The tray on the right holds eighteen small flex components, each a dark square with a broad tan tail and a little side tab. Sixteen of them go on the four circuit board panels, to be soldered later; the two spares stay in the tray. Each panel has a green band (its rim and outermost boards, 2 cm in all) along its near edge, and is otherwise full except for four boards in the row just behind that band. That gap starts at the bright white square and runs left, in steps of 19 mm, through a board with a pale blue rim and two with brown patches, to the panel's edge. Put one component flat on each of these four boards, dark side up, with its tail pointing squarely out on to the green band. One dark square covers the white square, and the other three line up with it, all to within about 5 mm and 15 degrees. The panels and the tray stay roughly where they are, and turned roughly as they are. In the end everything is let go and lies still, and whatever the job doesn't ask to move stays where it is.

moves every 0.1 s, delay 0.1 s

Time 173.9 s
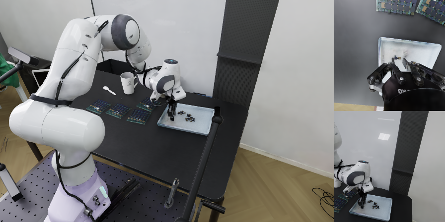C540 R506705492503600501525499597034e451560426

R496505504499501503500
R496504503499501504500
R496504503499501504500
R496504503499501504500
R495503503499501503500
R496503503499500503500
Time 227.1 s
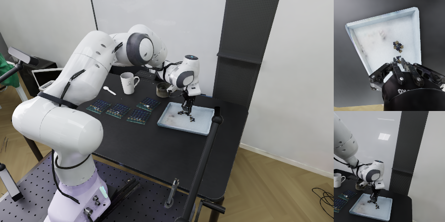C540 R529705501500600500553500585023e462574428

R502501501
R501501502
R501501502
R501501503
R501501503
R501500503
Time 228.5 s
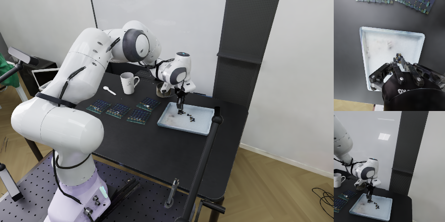C540 R515703506499600498519502598023e457570429

R402489503502442500490
R403491501502441500490
R405491501502441500490
R407491502503441500490
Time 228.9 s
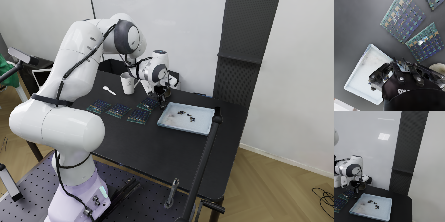C540 R486702511499600497461502592024e449563429

R408491503503441500490
R409492504503440500490
R409492506503440500490
R409493507504440501490
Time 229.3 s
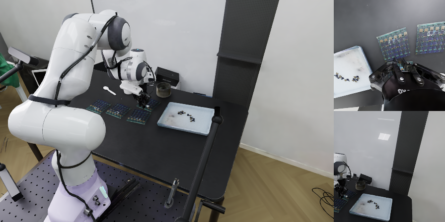C540 R457702514500600496415502552024e442559429

R408493508504440501490
R409493509504440501490
R409494510503440501490
R408498511503441501490
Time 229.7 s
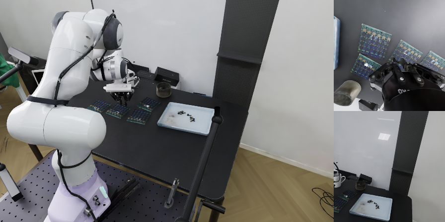C540 R429701517500600498400500492024e435559430

R408502513502441501490
R412508514501444501490
R417514515501446501490
R433517515501457501490
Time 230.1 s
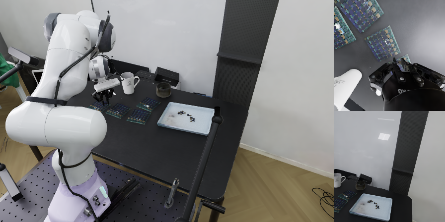C540 R402701519501600499423500437024e428562432

R447519515501466501490
R467516513501478502490
R480512511501487502490
R490508509501494502490
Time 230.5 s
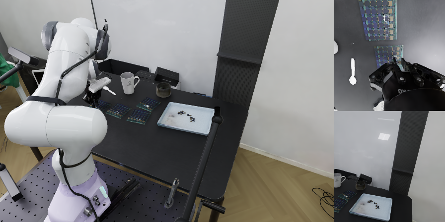C540 R387706522501600498448499415024e423570435

R493505507501497501490
R492503505
R492502504
R491500504
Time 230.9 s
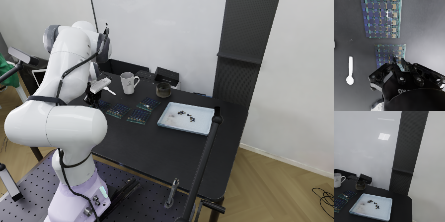C540 R387708523501600498451499413024e423572436

R491499503
R491499503
R491499503
R492499502
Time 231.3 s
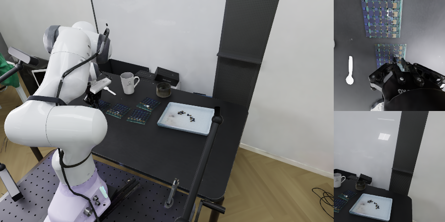C540 R387708523501600498451499413024e423573436

R495500502
R498500501
hold
hold
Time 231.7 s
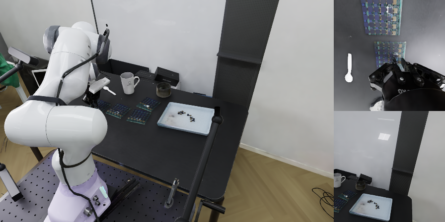C540 R385708524501600499452499412024e423573436

hold
R500502500e501500500
R500506500e501503501
R500509500501500501490e500505501
R500507500e500504501
R500505501
R500502502
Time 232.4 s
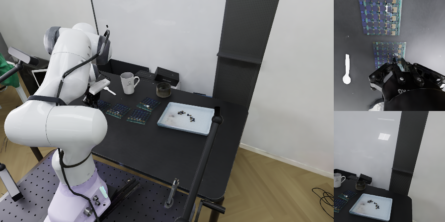C540 R385710523500600498452499412024e423574436

R500501503
R501500503
R501501502
R502501501
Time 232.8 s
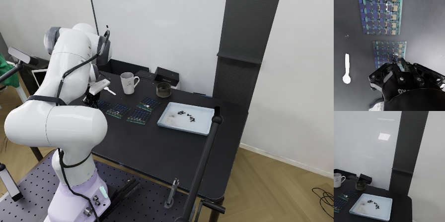C540 R385710523500600499452499412024e423575436

hold
hold
hold
hold
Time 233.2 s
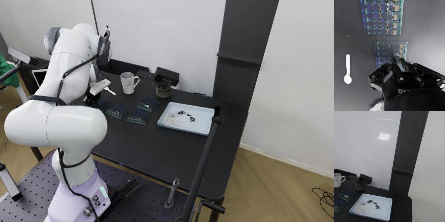C540 R385710524500600500452500412024e423575436

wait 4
R499499499500499500514
R499500499500499500511
R499500499500500500511
hold
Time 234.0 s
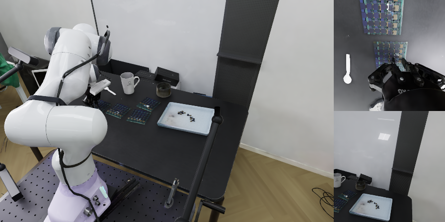C540 R385710524500600500452500412032e423575436

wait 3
R501496500
R501493500
R501486499
R501479499
R509474497499500500492
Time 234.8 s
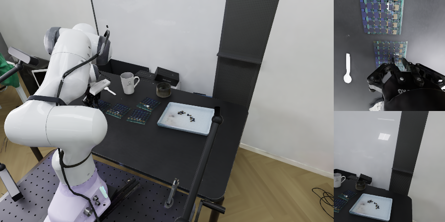C540 R385709524500600500452500412035e423574436

R516471495499500500492
R537474490498499500494
R555477487498498500500
R574484483498497500500
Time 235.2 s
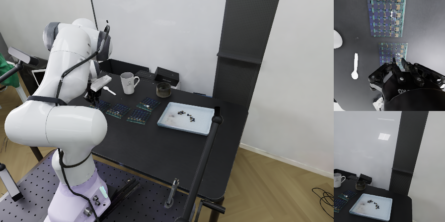C540 R390704525500600502453502412026e425569435

R585488482498497501500
R590492481499497501500
R590493481499496501500
R588493481499496501500
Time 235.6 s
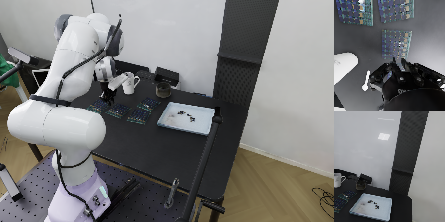C540 R416702521501600500454500411026e437564432

R586493482500495501500
R585492484500495500500
R585492485500495500500
R586493486500495500500
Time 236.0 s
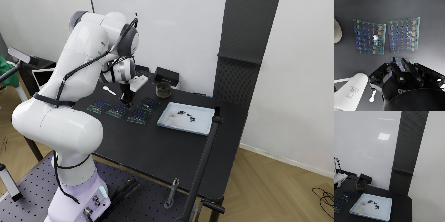C540 R444702516500600499457499410026e450561427

R586493487500495500500
R586494487500495501500
R586495489500495501500
R587495491500495501500
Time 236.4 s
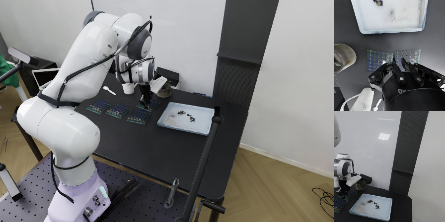C540 R472701511501600499460500408026e461560422

R587497493500495501500
R586501494499496501500
R586505495499496502500
R582510496498496502500
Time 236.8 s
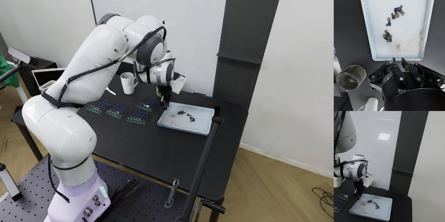C540 R500699506502600501464502407026e472562416

R578514497499496503500
R562517500499497503500
R549518502499498503500
R529516504499499503500
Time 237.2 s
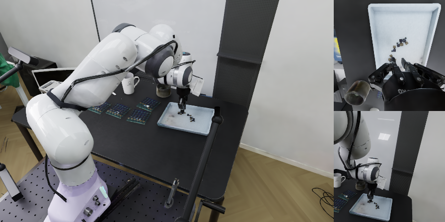C540 R523701503502600501468502405026e479569413

R515512506499499503500
R505509506499500503500
R502506504498500503500
R500504503498500503500
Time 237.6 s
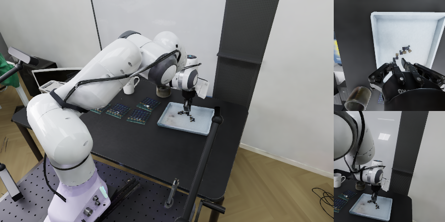C540 R529705503502600501469502405026e482575414

R499503503498500503500
R499503503
R499502503
R499502502
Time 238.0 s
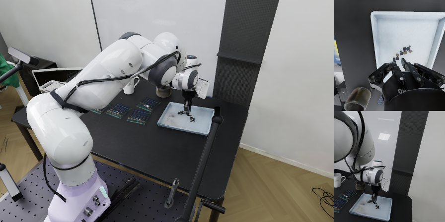C540 R529706503502600501469501405026e482576414

R499501502
R499501502
R499501502
R500501502
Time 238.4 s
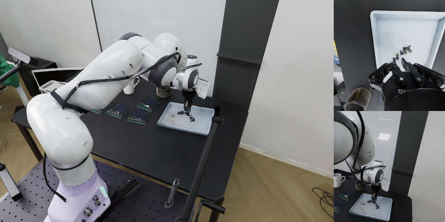C540 R529706503501600499469500405026e482577414

hold
hold
hold
hold
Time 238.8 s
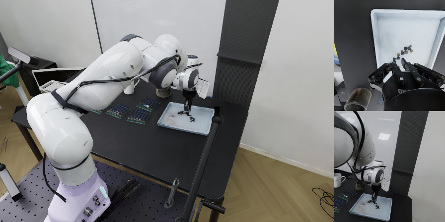C540 R529706504500600499469499405026e482578414

hold
hold
hold
hold
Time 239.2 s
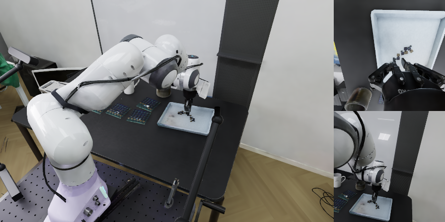C540 R529706504499600500468499405026e482579414

hold
R499505499e500501501
R499514499e500508502
R499518499e500511503
R500515500e500510503
R503510503
R505505504
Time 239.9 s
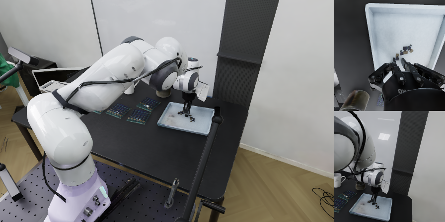C540 R527710503498600498468498405026e483580414

R505503505
R504503504
R504503504
R504503504
R503503503
